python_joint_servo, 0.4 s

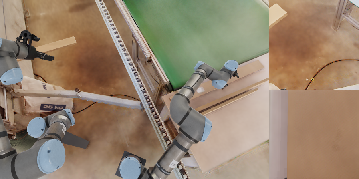R joints -107 -154 -38 -69 86 26, 823 -715 39, 13 -12 -98, -69 -72 0, 82. L joints -45 -52 -110 -85 70 41, 374 361 432, 50 0 -87, 1 -100 0, 88. Camera 44 -314 1187, 38 15 -91, 37 -93 0
right.servo_j([-1.862, -2.682, -0.661, -1.212, 1.494, 0.459])
right.gripper.move(0.082)
left.servo_j([-0.779, -0.909, -1.928, -1.490, 1.215, 0.708])
left.gripper.move(0.088)

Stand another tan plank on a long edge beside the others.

right.servo_j([-1.915, -2.594, -0.656, -1.304, 1.501, 0.406])
right.gripper.move(0.042)
left.servo_j([-0.649, -1.051, -1.900, -1.500, 1.209, 0.982])
